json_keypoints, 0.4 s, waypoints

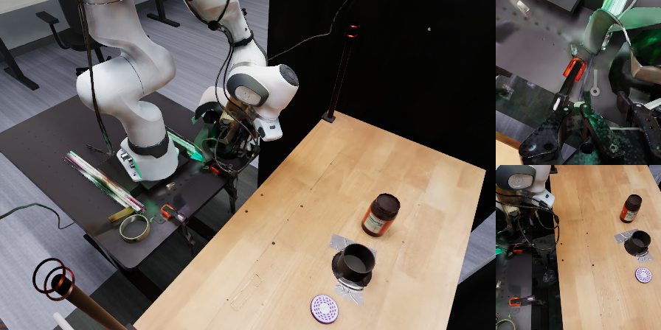R 170 196 67, -40 -20 -89, -46 89 1, 40. Camera 664 -313 762, -44 51 -74, 76 65 0
{"arm": {"points": [217.8, 220.8, 174.4, 183.4, 169.8, 67.2, 155.6, 222.9, 67.5]}}

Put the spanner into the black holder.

{"arm": {"points": [208.6, 214.3, 168.8, 176.1, 165.3, 60.0, 149.9, 219.1, 60.1]}}
